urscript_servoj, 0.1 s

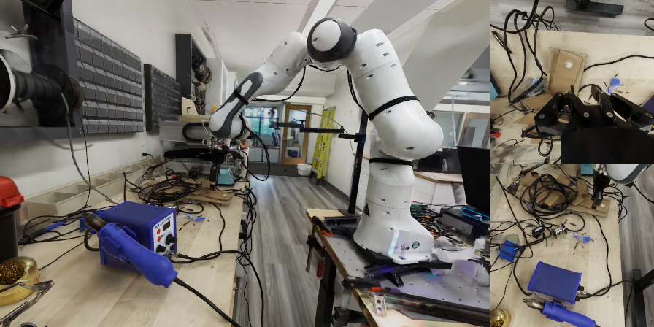R joints -17 26 -9 -115 15 146 -38, 568 -261 95, 10 3 -99, -2 100 3, 47. Camera 417 566 361, 2 -98 -19, -100 -3 5
servoj([-0.2988, 0.4459, -0.1489, -2.0134, 0.2655, 2.5417, -0.6676])
rq_move(119)

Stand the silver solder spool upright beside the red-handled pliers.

servoj([-0.3311, 0.4124, -0.0751, -2.0613, 0.3278, 2.6368, -0.8189])
rq_move(88)
